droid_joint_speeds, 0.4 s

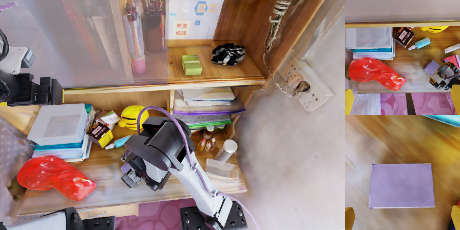R joints 51 130 31 48 4 4, 234 63 60, 44 44 -78, 72 -70 1, 91. L joints 12 77 98 -84 5 10, 273 254 489, 47 1 -88, 2 -100 0, 93. Camera -40 -34 807, 60 -11 -79, -11 -99 6

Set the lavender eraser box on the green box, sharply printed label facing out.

[-0.02, 0.33, 0.31, 0.00, -0.01, -0.02, 0.01, 0.00, 0.00, 0.00, 0.00, 0.00, 0.00, 0.00]
